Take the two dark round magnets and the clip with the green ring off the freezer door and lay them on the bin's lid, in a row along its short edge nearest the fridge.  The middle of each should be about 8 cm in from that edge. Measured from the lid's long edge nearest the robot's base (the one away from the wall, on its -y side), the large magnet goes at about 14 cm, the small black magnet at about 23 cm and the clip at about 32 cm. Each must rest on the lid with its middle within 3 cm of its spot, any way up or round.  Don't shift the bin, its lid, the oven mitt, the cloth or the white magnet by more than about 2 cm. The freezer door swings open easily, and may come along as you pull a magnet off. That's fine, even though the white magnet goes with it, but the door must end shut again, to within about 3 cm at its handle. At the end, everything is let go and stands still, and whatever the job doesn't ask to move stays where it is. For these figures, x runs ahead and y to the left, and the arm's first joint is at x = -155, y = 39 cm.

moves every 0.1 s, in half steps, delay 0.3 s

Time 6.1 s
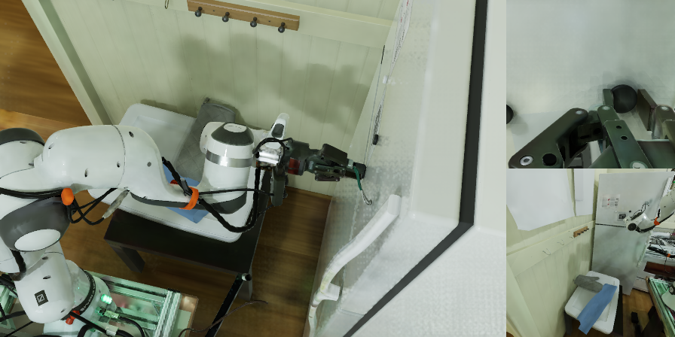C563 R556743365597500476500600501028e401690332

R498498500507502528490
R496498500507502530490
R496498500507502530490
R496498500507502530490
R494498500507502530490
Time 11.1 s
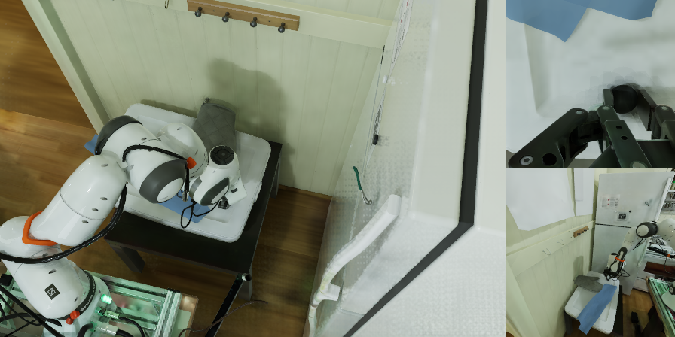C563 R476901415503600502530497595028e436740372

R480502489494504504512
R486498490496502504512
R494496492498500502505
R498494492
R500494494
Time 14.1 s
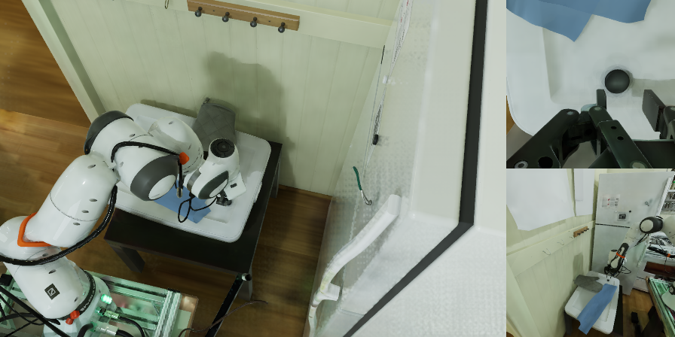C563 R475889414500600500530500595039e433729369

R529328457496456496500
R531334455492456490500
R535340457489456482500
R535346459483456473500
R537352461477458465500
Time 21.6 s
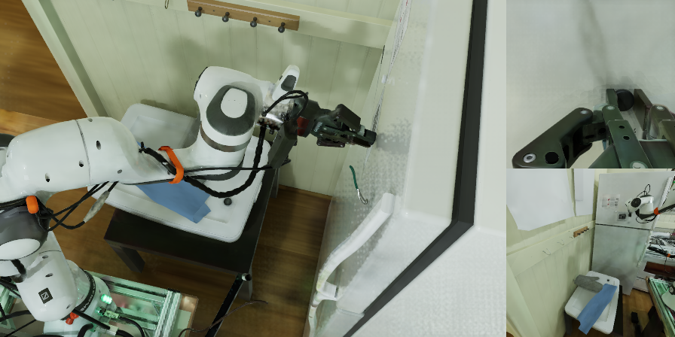C563 R556714369595522475479598507021e395688328

R445524526505498524490
R417554544513502524490
R390582549519506529490
R380606554529512531490
R380618554537518529490
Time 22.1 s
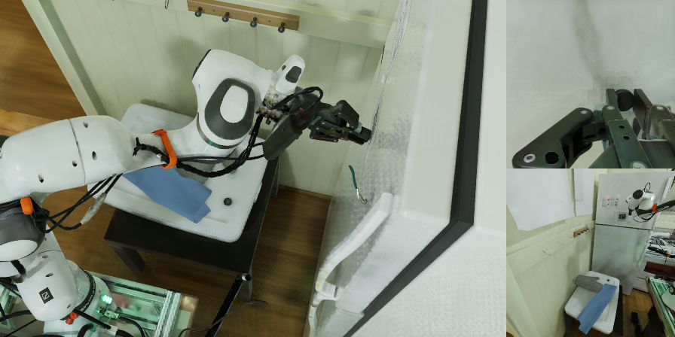C563 R552716372590537478465593511021e393687328

R388626553541524527490
R396630553543528527490
R404634553543532527490
R408634553541534527490
R414636555541536527490
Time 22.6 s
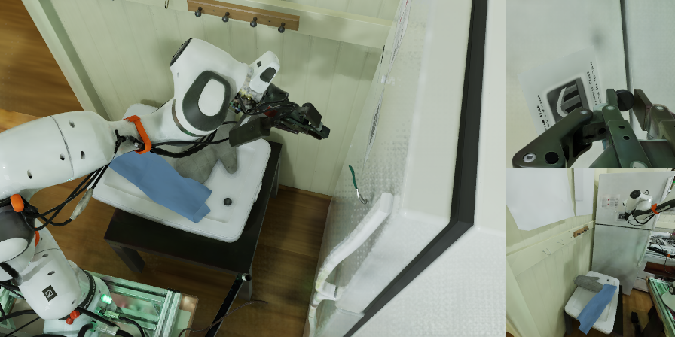C563 R534735384581555482452582532021e388686326

R422640558539536527490
R428642558537538527490
R434646558535540529490
R438646560535540529490
R440648562533540529490
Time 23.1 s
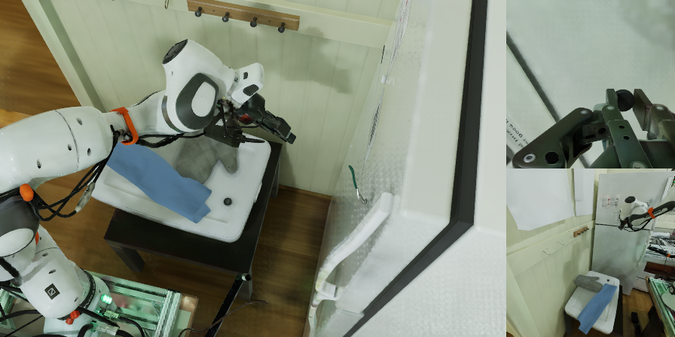C563 R518759395568572485449561561021e388687328

R444648562533542529490
R446650564533542527490
R450652565531542529490
R452654565529544529490
R454656563527544529490
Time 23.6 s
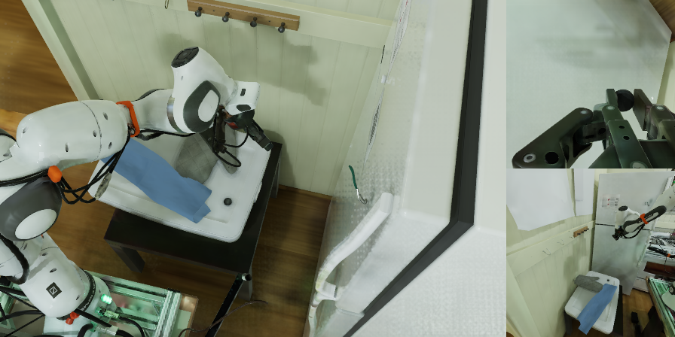C563 R506786405550585487459537583021e394689336

R458656563527546529490
R462658563525546531490
R466658563523548531490
R472658565519548531490
R474660565517548531490
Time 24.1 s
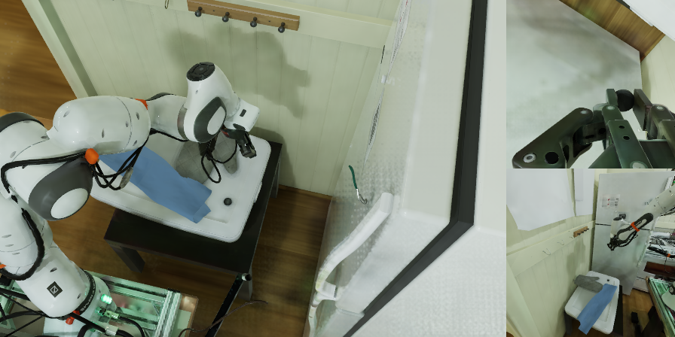C563 R495814415531595492478516596021e404694346

R478664565515548530490
R480668563515550528490
R484672560513550522490
R486676556511548520490
R488682552508540514490
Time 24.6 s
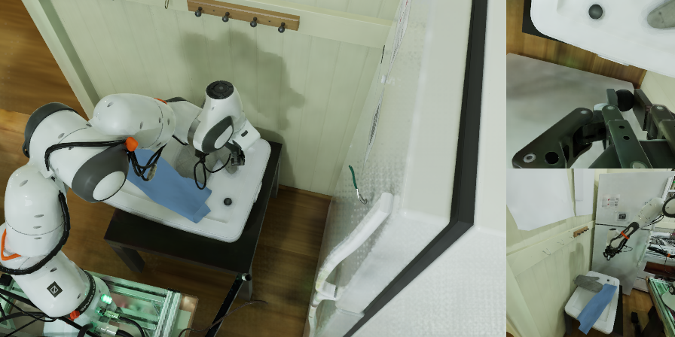C563 R487842423512599496505504600021e416705359

R489684550506532510490
R493676546504520506490
R495668542504514504490
R501642536504508502490
R507622528502506502490
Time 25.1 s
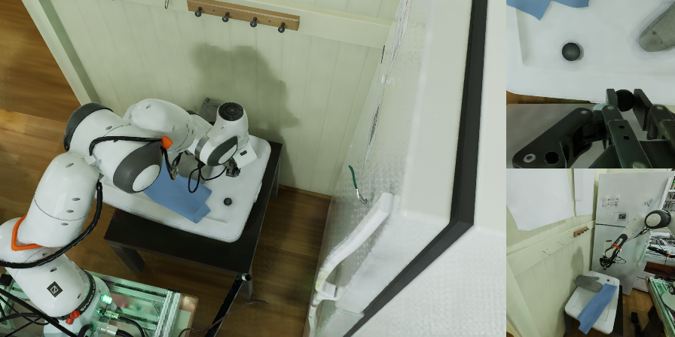C563 R482873429502600498528501596021e427723370

R511592522502506502490
R511572520502506500490
R512552516502506500490
R510542514502506500490
R508528512
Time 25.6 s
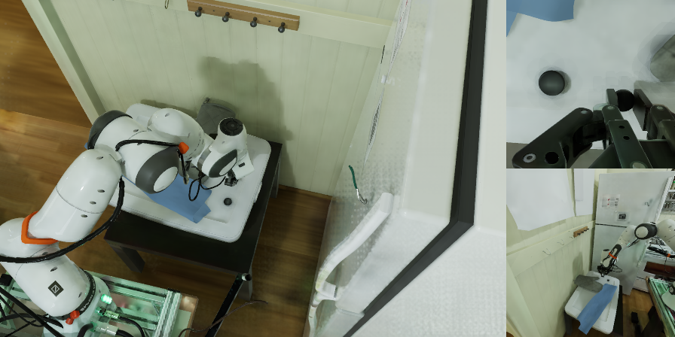C563 R481895432500600499530501595021e432741378

R508520510
R506514508
R506512506
R504512506
R504512504
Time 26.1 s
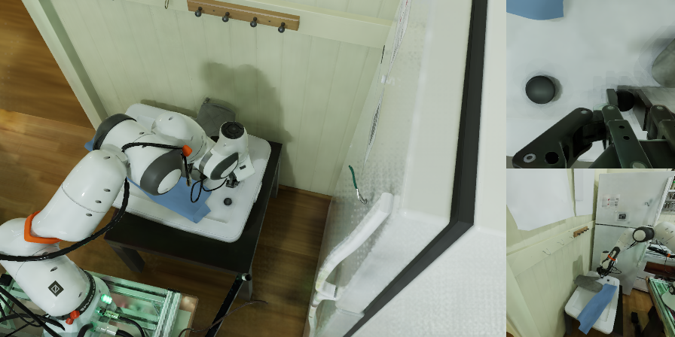C563 R481900433501600499530501595021e433746379

R502510504500502500514
R500506502500500500511
R500502500500500500511
R500498500500500500505
hold
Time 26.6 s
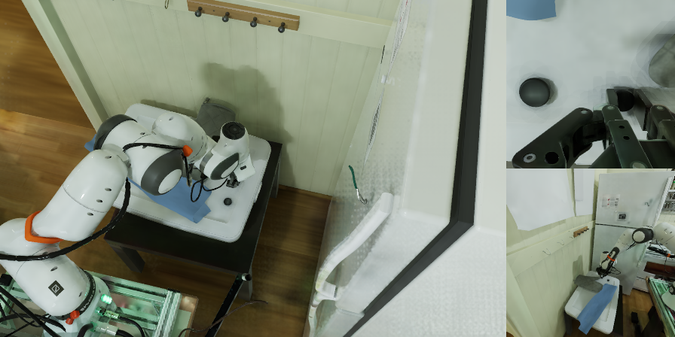C563 R482902434500600500532500595025e433748379

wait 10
R498478496
R498460496
R500422488
R499392478
R497356458498496504500
R494332442496490504500
